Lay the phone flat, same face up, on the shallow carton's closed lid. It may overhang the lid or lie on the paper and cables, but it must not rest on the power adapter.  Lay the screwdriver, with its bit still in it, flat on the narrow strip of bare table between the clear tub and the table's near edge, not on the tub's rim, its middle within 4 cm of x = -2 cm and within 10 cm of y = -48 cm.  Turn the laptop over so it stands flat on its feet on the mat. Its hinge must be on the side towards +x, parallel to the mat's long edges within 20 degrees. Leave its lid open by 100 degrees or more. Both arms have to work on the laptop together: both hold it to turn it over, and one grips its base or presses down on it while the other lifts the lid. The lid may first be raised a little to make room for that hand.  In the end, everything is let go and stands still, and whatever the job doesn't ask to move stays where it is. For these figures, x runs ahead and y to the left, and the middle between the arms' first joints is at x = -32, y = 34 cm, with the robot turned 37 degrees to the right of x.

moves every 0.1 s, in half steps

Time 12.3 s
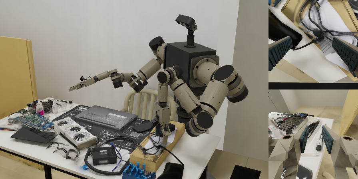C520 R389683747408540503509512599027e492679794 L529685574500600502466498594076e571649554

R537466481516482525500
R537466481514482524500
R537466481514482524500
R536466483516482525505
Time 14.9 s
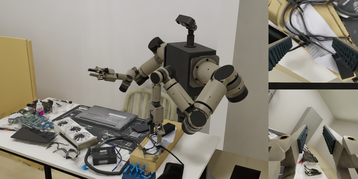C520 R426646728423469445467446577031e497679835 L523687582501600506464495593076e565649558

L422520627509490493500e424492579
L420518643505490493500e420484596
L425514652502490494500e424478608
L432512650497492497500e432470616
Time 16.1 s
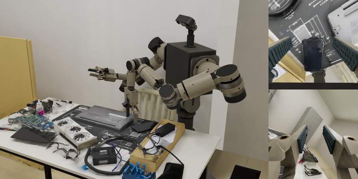C520 R426646728423469445467446577031e497679835 L494692644502600501450500586076e539636606

hold
hold
L500512500500500500460
L500522500500500500460
L500526500501500498460
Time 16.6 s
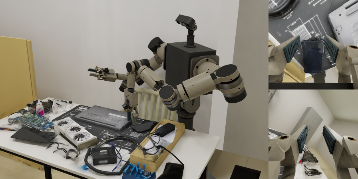C520 R426646728423469445467446577031e497679835 L494695644502600501449500586042e539638606

L500526500501500498476e505536515
L500526500500500500490e507540515
L502528505
L502526501
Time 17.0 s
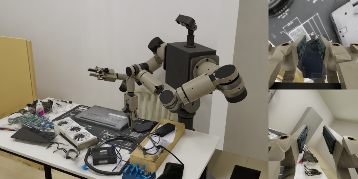C520 R426646728423469445467446577031e497679835 L494700644502600501449500586025e540644608

L502526501
L502524501
L504522501
L506518502e505524508
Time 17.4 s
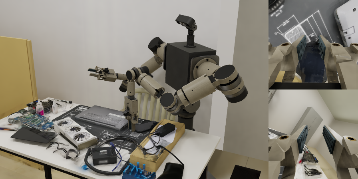C520 R426646728423469445467446577031e497679835 L494705644502600501449500586025e541647607

L507514505e507524509
L511508510
L514504509
L517502513
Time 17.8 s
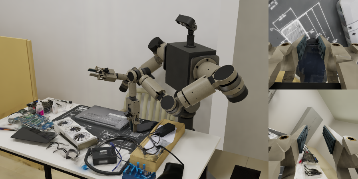C520 R426646728423469445467446577031e497679835 L497707646502600501449500586025e542651609

L519500518
L519500518
L519500518
L521500518
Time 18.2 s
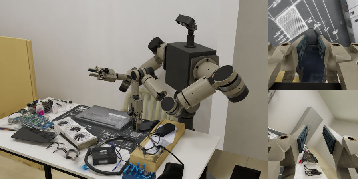C520 R426646728423469445467446577031e497679835 L501707649502600501449500586025e542654610

L521500518
L519502518
L518502520
L519500518e506516517
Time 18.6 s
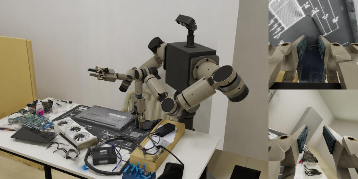C520 R426646728423469445467446577031e497679835 L505707653502600501449500586025e543656612

L519500518e506516517
L520500520
L519500518
L502488505501502503500
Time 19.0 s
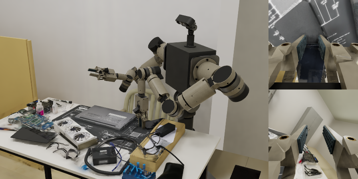C520 R426646728423469445467446577031e497679835 L509706657502600501449500586025e544658614

L488474493501504503500
L474464488504512508500
L464458487505520515500
L459452485504524518500
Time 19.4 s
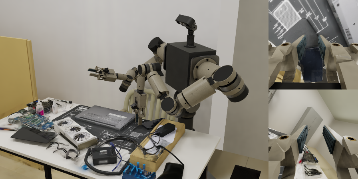C520 R426646728423469445467446577031e497679835 L504700655496600504457495590025e543655612

L456450486506526519500
L456448486507526522500
L457448484507526522500
L457450484505526521500
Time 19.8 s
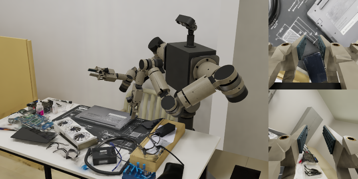C520 R426646728423469445467446577031e497679835 L493687651480597512481484597025e542649604

L457448484505526521500
L457448484506528519495
L454448485508528520495
L474470490504514512500
